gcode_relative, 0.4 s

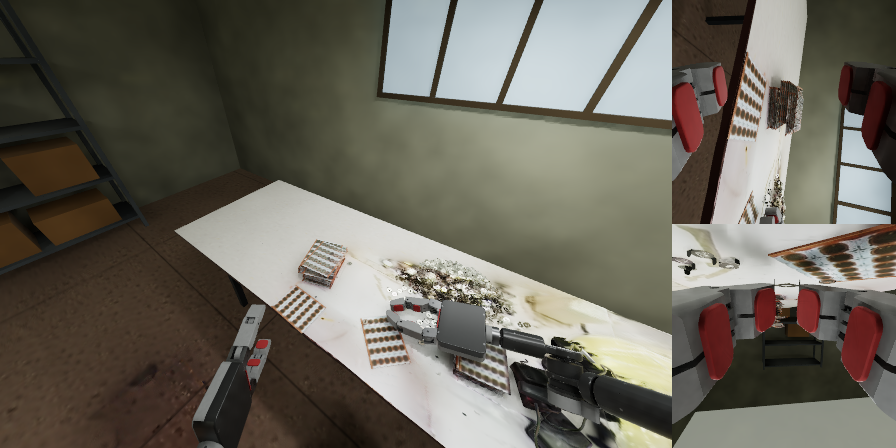R 496 -177 36, 44 86 -28, -89 46 2, 21. L 411 207 96, 97 -4 -25, 25 -3 97, 106. Base. Camera 77 -1 713, 79 0 -61, 0 -100 0

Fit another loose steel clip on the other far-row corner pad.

T1 G91 G1 X-3.5 Y0.6 Z-2.9 A-0.3 B0.5 C0.0 S20.9
